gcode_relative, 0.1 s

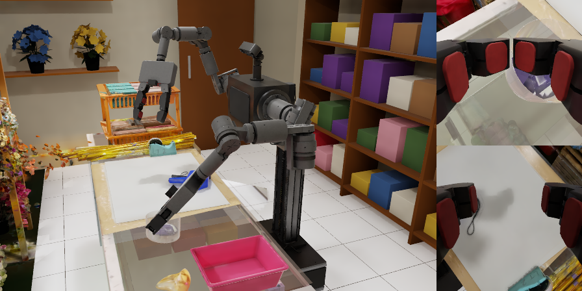R 594 -109 296, 33 39 -86, 77 -64 0, 106. L 714 516 79, 49 -41 -77, -63 -77 0, 2. Base. Head 0 50. Camera 915 1744 832, -32 -88 -34, -94 34 0

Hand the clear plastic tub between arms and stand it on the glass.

T2 G91 G1 X-0.5 Y0.6 Z-0.9 A0.0 B0.0 C0.0 S0.0
